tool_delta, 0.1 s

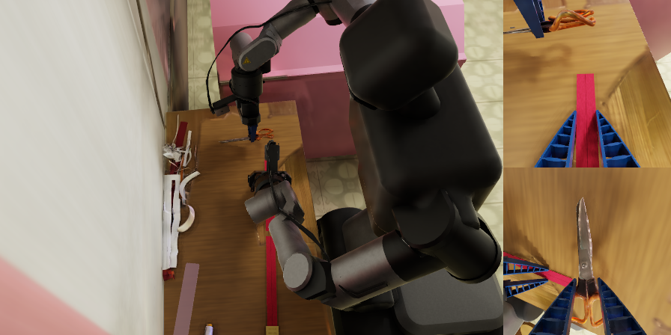R 2 1158 797, 4 94 -35, -19 35 92, 29. L 55 1204 683, 0 71 71, 100 0 0, 25. Camera 1214, 0 86 51, 100 0 0

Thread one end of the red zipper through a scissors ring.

R498497500501501505471 L498502501500500500497
